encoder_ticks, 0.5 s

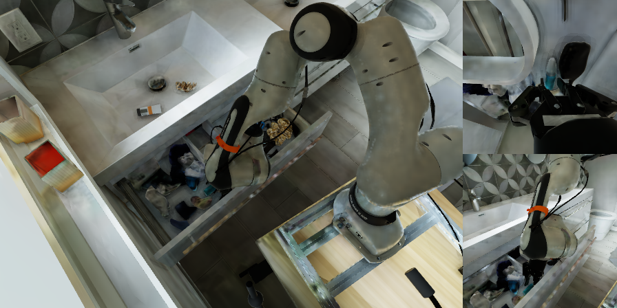R joints -5 59 42 -140 32 205 -116, 330 325 -229, 5 38 -92, -98 -18 -13, 40. Camera -33 451 789, 39 -22 -89, -49 -87 0
1991,2719,2528,454,2415,4379,732,40

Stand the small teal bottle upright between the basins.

2004,2742,2508,471,2377,4383,750,36
